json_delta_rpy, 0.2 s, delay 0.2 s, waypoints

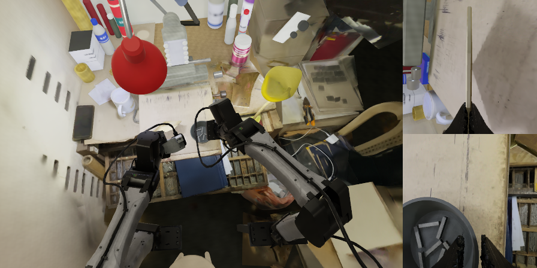R 370 -5 148, 47 26 -85, 14 -97 -22, 16. L 351 187 162, 82 -5 -56, -56 -25 -79, 3. Camera 50 51 842, 40 -2 -92, -4 -100 0

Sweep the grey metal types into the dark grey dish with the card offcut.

{"right": {"position": {"x": -0.4, "y": -3.0, "z": -5.3}, "rotation": {"roll": -0.8, "pitch": -0.5, "yaw": -1.4}, "grip": 0.16}, "left": {"position": {"x": 5.9, "y": 2.9, "z": -0.6}, "rotation": {"roll": 10.4, "pitch": -3.0, "yaw": -10.2}, "grip": 0.00}}
